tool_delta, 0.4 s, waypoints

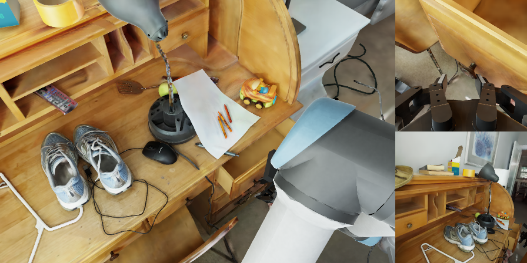R 205 980 436, -42 90 13, 30 0 95, 44. Camera 1015, 0 83 56, 100 0 0

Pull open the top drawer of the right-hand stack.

R433446466500500501501
